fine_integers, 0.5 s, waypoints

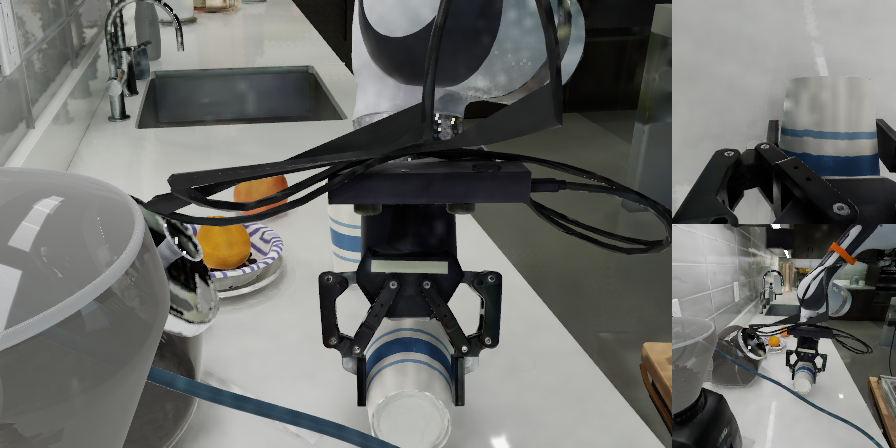R 413 26 52, -3 45 -89, 100 2 -2, 71. Camera 450 498 413, 4 -91 -41, -100 -4 0
41277,2576,5208,-19401,-19672,-4397,7068

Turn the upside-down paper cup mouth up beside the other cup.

41568,2910,5651,-19895,-20393,-3965,6975
